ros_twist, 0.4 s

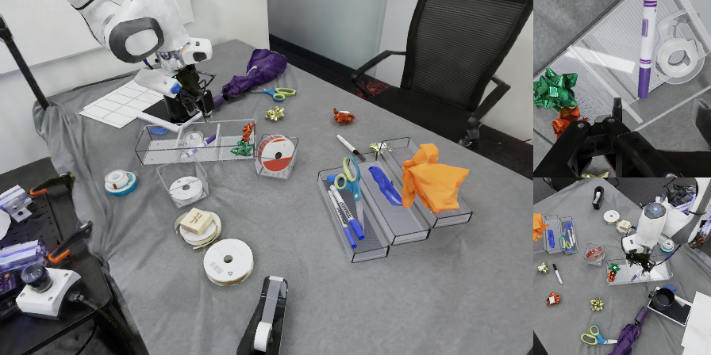R 571 41 103, 15 2 -99, -25 97 -2, 65. Camera 259 -752 602, 41 62 -67, 80 -59 -6

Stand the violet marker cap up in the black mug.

twist: {linear: {x: -0.002, y: 0.001, z: 0.001}, angular: {x: -0.01, y: 0.01, z: 0.00}}
gripper: {position: 0.066}
